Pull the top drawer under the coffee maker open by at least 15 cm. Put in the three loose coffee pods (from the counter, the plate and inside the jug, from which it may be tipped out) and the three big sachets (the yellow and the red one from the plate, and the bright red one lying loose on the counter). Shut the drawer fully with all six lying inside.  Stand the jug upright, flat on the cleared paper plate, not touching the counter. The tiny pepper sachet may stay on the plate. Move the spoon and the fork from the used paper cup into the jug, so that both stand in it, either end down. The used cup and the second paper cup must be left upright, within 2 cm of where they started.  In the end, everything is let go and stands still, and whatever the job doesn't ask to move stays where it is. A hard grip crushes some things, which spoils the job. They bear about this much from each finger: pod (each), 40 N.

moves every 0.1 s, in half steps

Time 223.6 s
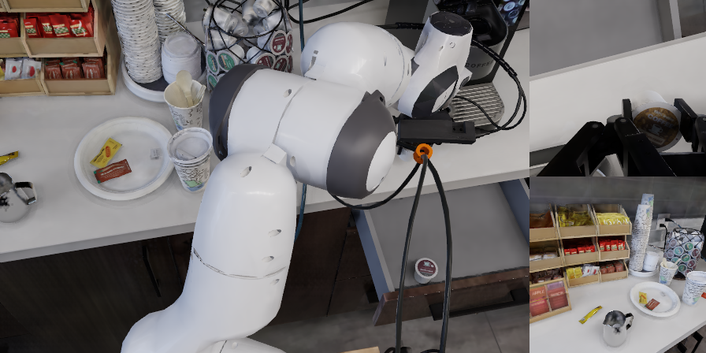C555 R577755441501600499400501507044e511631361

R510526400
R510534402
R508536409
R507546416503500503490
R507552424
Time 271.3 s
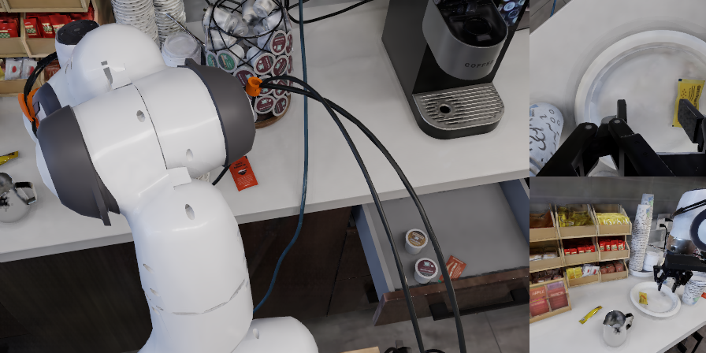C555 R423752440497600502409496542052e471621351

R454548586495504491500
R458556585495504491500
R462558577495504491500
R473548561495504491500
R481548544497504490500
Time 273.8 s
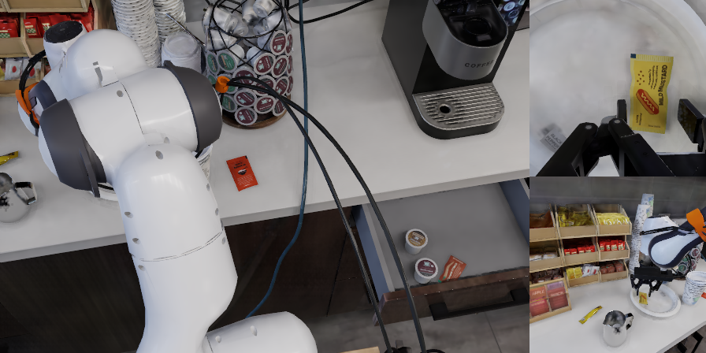C555 R412771458500600500410500543052e461641371

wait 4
R499504498
R498510501
R496516501
R497520503
R496516506
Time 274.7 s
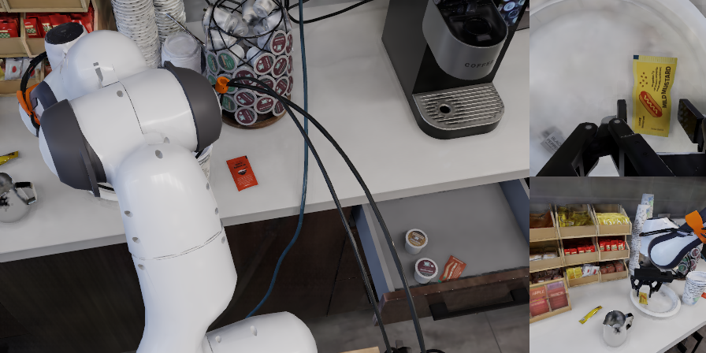C555 R412773457501600499410501544052e461642371

R496518508
R496518508
R496520508
R496522508
R496524508
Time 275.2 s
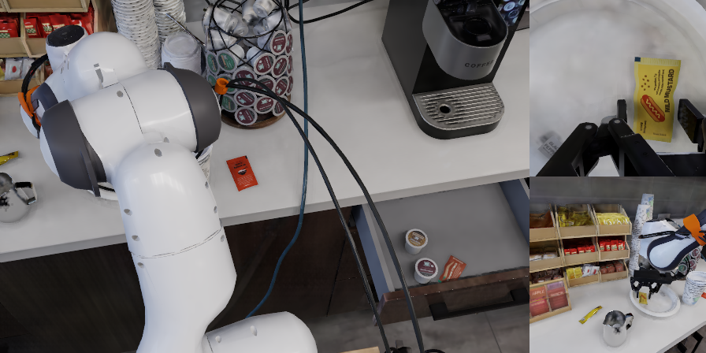C555 R412775458501600498410502544052e460643372

R496530506
R500500500500500500500
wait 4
R500498500
R500498500500500500460
R500498500500500500460
R501500497500500500460
R503502495500500500461
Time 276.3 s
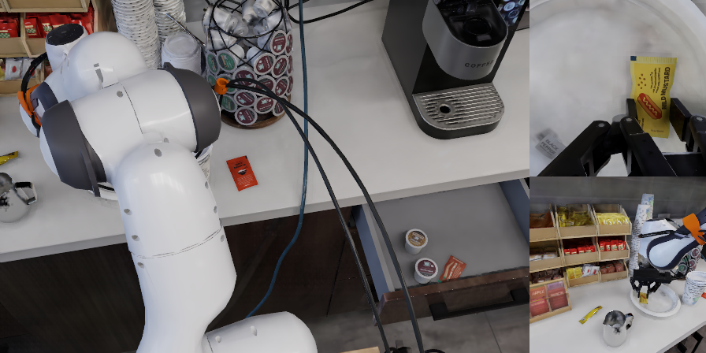C555 R412774458501600499410501544036e460643372

R503504495500500500465
R503504495500500500465
R503502495500500500465
R503502495
R503502495
R503502495
R503502495
R503478495
R503452495
R503408495
R499366498
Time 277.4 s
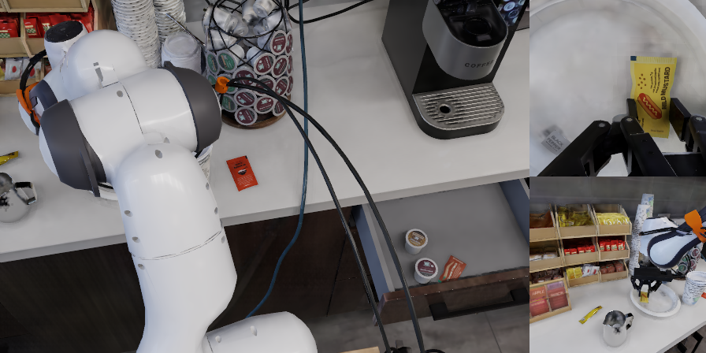C555 R412770458501600498410502544035e461642371

R497378499
R496410495
R493450492
R493478490
R491488492
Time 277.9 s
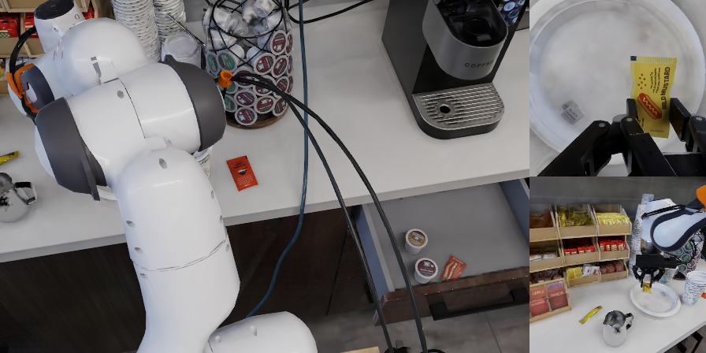C555 R413759458503600499410503544035e462636366

R489486497
R489484499
R492484501
R494488502
R498494501
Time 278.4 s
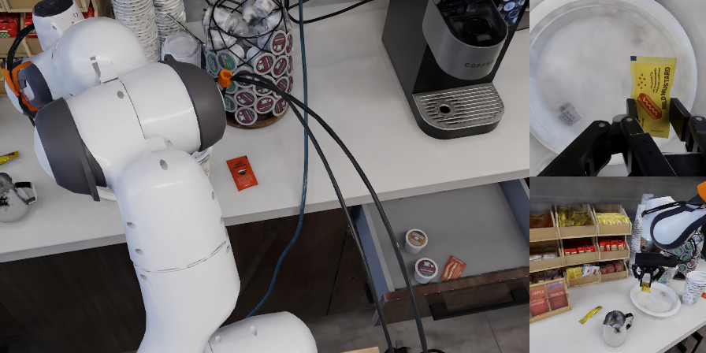C555 R412757457501600499410501544035e462635366

hold
hold
hold
hold
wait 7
R530472495500498500490
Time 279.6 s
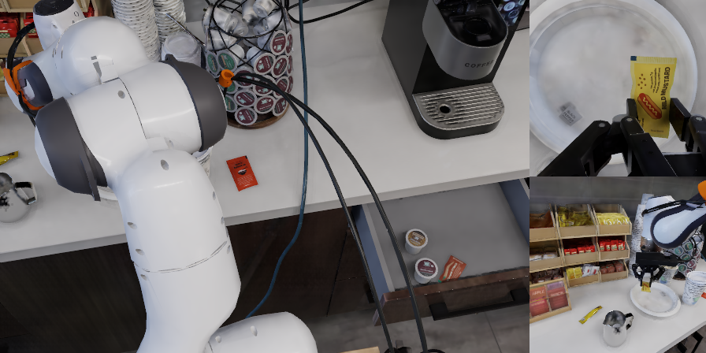C555 R412757457501600499410501543035e463634365

R561440489500496500490
R591412483500494500490
R610390475
R616384469500494500490
R619388464500494500490
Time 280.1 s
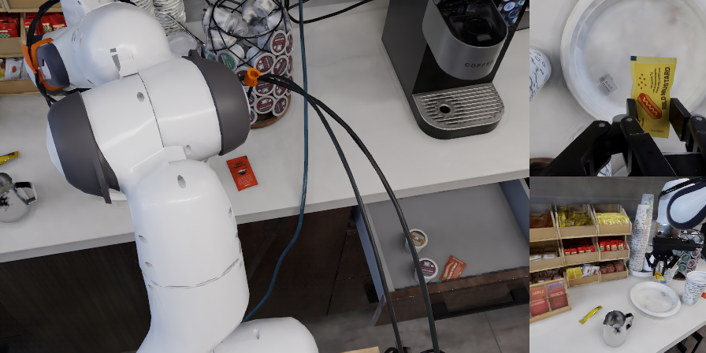C555 R428743457501600498409501541035e470626359

R609408465500494500490
R601426467502494499490
R591442471
R592456472502494499490
R594462474
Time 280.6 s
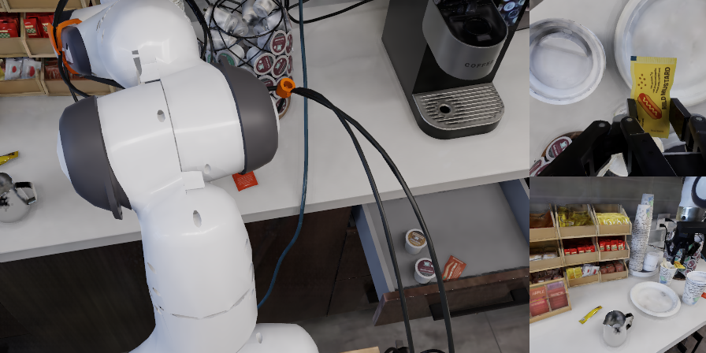C555 R446731454501600498407501537035e477618349

R595466476
R599474474502496499490
R599480474
R596486473502496499490
R596494473503496501490
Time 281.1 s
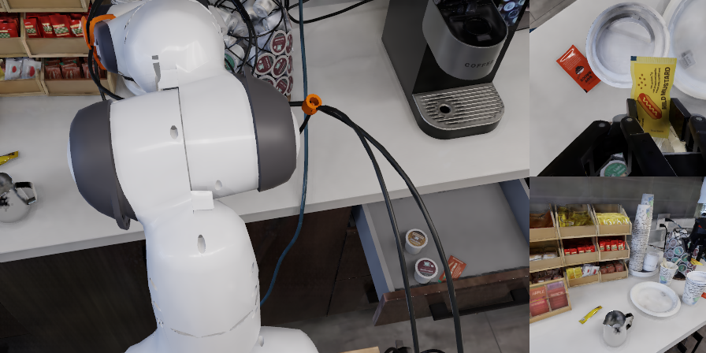C555 R465728450501600497406502534035e482615343

R594500474
R595504476504496501490
R594510478506496500490
R593514481506496500490
R591518481507496502490
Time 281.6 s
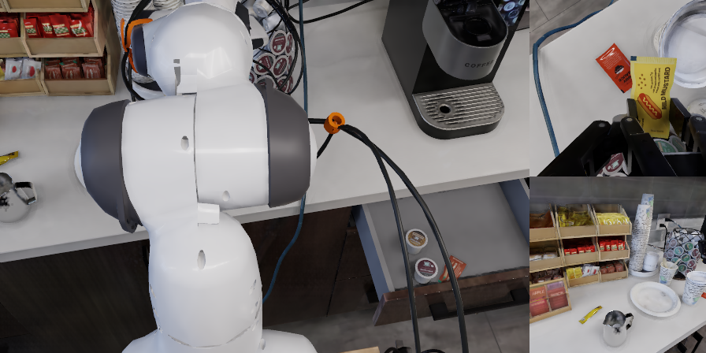C555 R482731445501600495405502532035e485613340

R589520482507496502490
R589522482509496501490
R589522482508496499490
R586524481508496499490
R586526481508496499490
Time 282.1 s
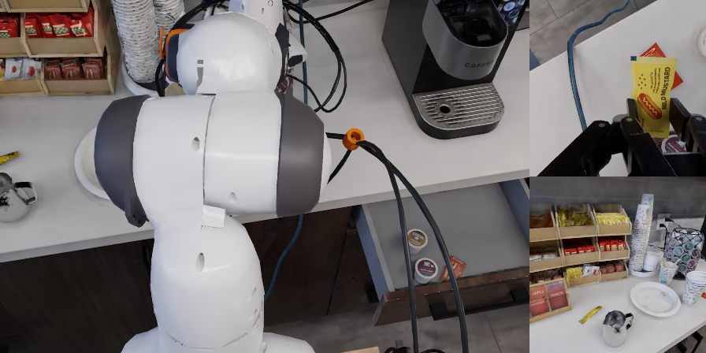C555 R499737440500600495404502529035e489613340

R586526481508496499490
R587528483508496499490
R589530484508496499490
R587532484508496499490
R588536486508494499490
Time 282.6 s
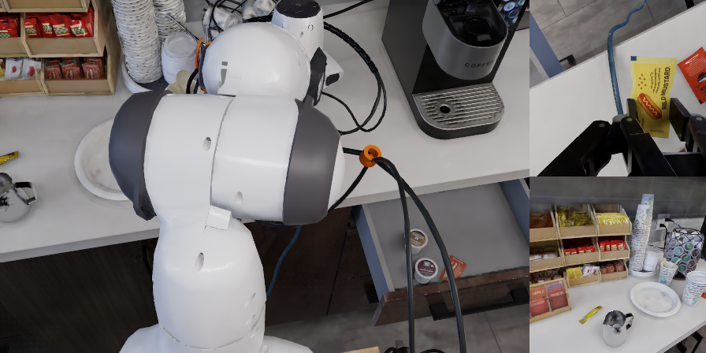C555 R515742435500600496403501526035e492613340

R591540488508494498490
R589540490508496498490
R591540490506496498490
R594540491506496498490
R594538491506496498490
